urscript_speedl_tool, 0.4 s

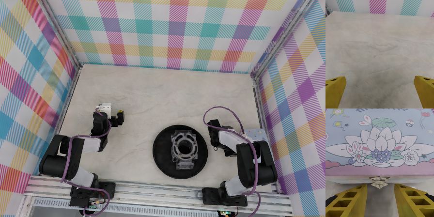R 395 950 299, 77 64 3, 6 -2 -100, 35. L -263 929 486, 3 46 89, 100 -3 -1, 93. Camera 1000, 1 88 48, 100 -1 0

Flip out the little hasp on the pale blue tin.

speedl(in_tool([0.001, 0.001, 0.002, 0.00, 0.00, 0.00]), a=5) # right
rq_move(162) # right
speedl(in_tool([0.000, 0.000, 0.000, 0.00, 0.00, 0.00]), a=5) # left
rq_move(0) # left
